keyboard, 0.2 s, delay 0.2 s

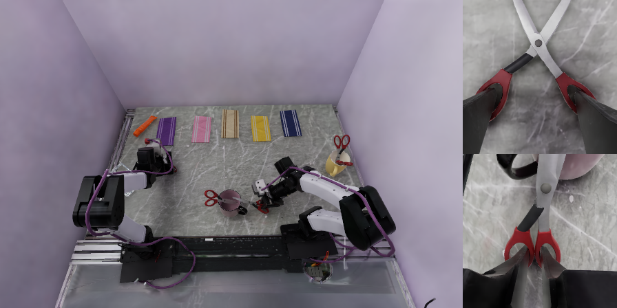R 110 889 333, -73 64 -21, -26 2 97, 15. L -336 904 523, -6 66 74, 100 -1 9, 88. Camera 923, -1 84 55, 100 2 0

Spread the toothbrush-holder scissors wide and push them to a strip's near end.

R> d1 w7 k2 e6 l2 x15 L> d13 r20 s13 k1 e3 j3 x36
